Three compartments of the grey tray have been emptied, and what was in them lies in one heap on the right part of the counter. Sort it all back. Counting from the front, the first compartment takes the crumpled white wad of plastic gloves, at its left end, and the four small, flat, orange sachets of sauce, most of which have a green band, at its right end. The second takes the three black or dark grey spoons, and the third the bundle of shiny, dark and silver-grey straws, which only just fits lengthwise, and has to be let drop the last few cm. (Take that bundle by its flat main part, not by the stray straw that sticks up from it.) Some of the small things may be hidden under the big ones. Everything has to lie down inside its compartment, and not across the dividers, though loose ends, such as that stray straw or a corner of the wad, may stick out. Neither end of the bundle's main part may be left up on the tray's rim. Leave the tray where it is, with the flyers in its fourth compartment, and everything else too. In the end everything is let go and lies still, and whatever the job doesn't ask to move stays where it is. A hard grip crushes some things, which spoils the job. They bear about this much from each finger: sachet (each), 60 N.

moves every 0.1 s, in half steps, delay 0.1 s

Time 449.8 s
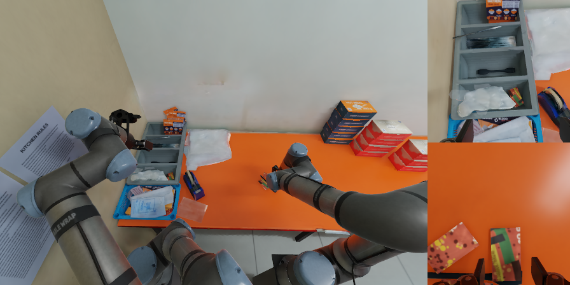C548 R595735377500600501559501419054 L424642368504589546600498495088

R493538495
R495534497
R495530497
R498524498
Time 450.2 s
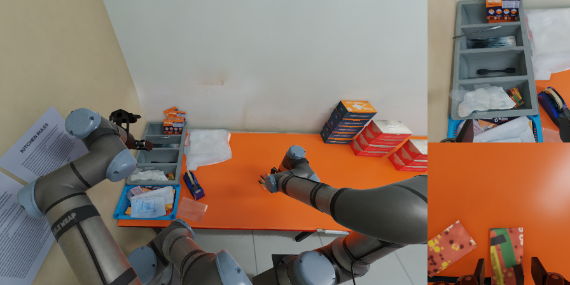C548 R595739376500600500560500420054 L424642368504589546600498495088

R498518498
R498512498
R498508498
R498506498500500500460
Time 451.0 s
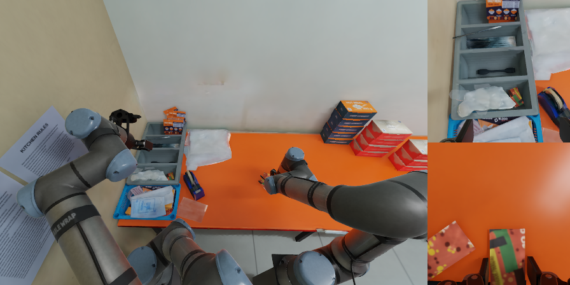C548 R594742376500600500560500420035 L424642368504589546600498495088

R500500500500500500466
R500488500500500500466
R500476500500500500466
R500464500
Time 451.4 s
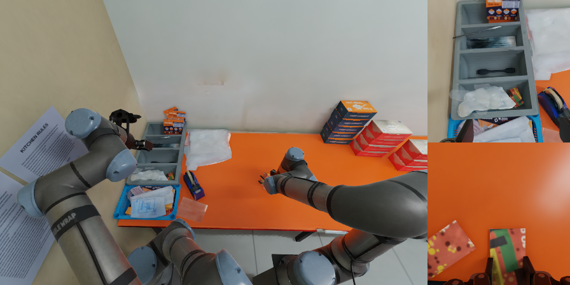C548 R594741376500600500560500420035 L424642368504589546600498495088

R500454502
R501448504
R501448504
R501458504
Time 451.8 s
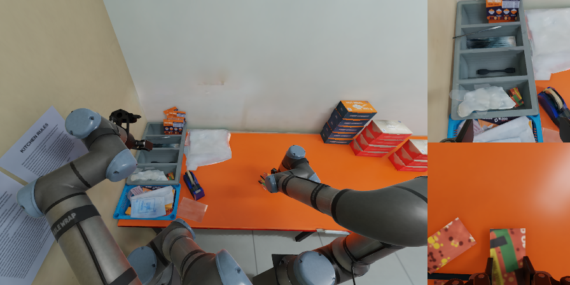C548 R594736376500600500560500420035 L424642368504589546600498495088

R501470504
R500482502
R500488502
R500492502
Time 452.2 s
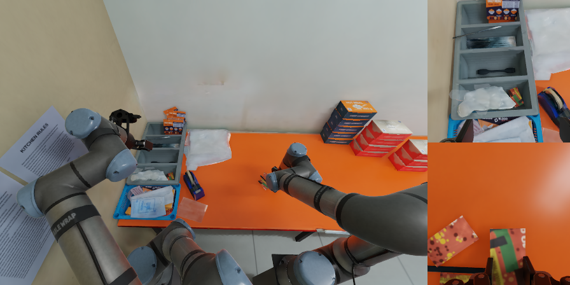C548 R594733376500600500560500420035 L424642368504589546600498495088

R500494502
hold
hold
hold
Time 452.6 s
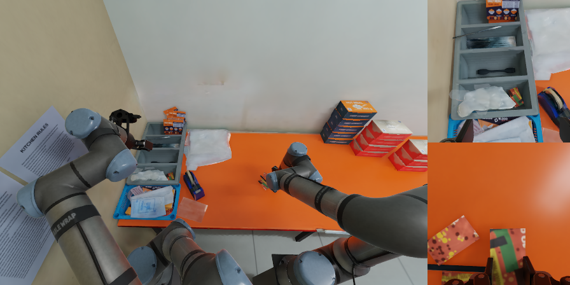C548 R594732376500600500560500420035 L424642368504589546600498495088

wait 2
R490500510500498500490
R458492535500490502490
R408482572503478504490
R345472609503464504490
R273462640503450505490
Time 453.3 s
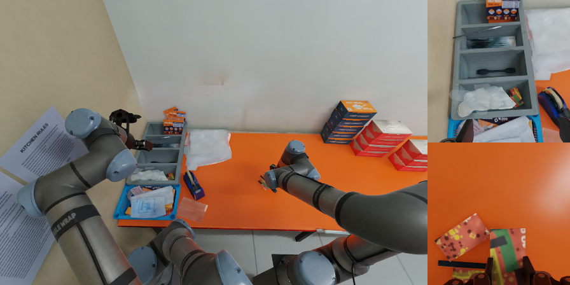C548 R588731382499600501565502424035 L424642368504589546600498495088

R305468615503458504490
R249464622503448505490
R307474584501462504490
R241470590503450505490
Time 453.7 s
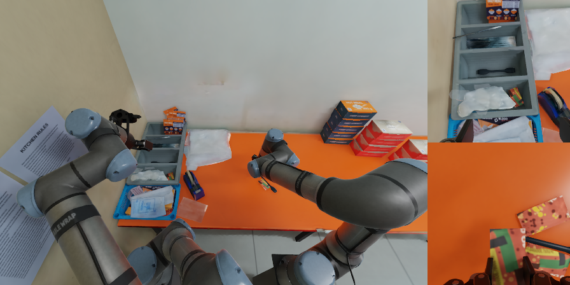C548 R562726397497600502578504438035 L424642368504589546600498495088

R296478562501462504490
R221474563503450505490
R282480540501460504490
R206478531501448506490
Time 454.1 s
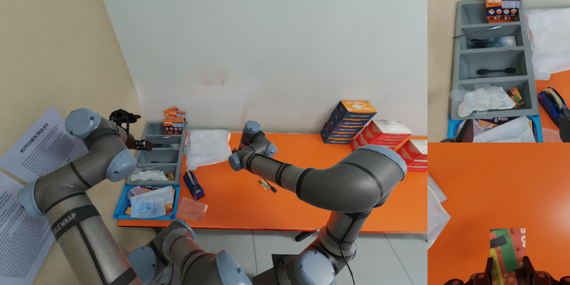C548 R537723405494600503587506451035 L424642368504589546600498495088

R271484516501460504490
R202482499501450506490
R270488492501462506490
R212486467501452506490
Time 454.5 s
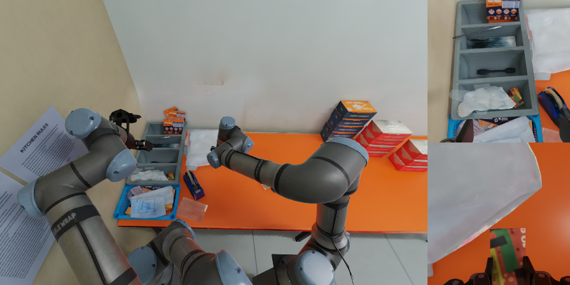C548 R506721408492600502594509468035 L424642368504589546600498495088

R279492467501462504490
R233492442501454506490
R298496449501464504490
R267496427501460506490
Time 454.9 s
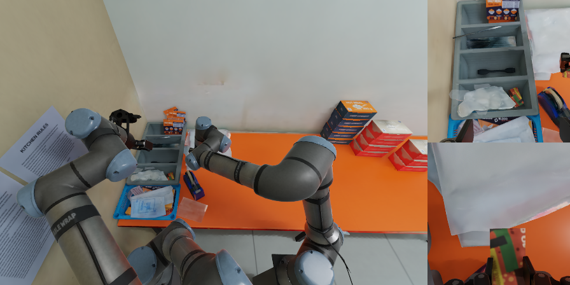C548 R472719404489599501599511488035 L424642368504589546600498495088

R259498410501458506490
R309500423501466504490
R322500420501468504490
R366502433500476502490
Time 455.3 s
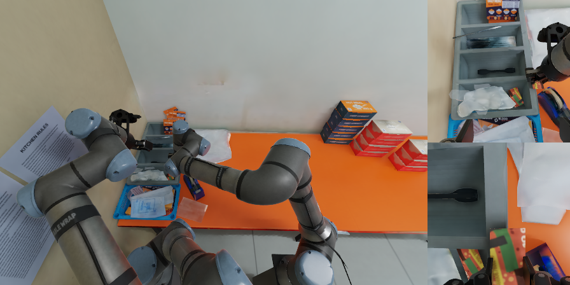C548 R449718397486599500599514501035 L424642368504589546600498495088

R408502451500484500490
R442504467500490500490
R470504482
R483504489
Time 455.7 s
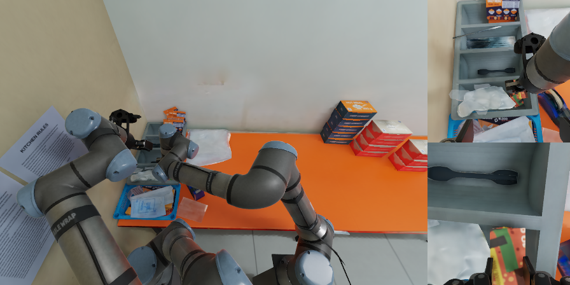C548 R437718391486599499599514509035 L424642368504589546600498495088

R493506493
R495506495
R497504496
R500504498
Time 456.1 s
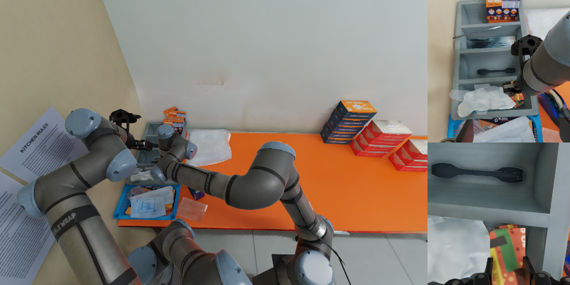C548 R435718390486599499598514510035 L424642368504589546600498495088

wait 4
R501510496501494496490
R500520490502488491490
R499532484502482487490
R496534482503480485490
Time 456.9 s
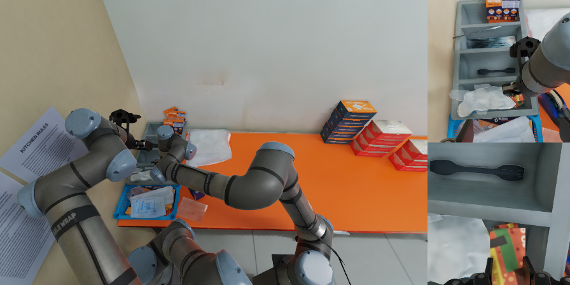C548 R435719389487599499598513512035 L424642368504589546600498495088

R497538486503478485490
R498542492503476483490
R499544496503476483490
R500540498503478485490
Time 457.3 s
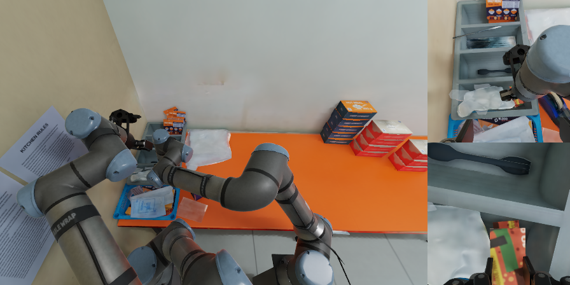C548 R435725387495600499597505523035 L424642368504589546600498495088

R500534500502484489490
R500526500503490493490
R498520500501494496490
R498514500
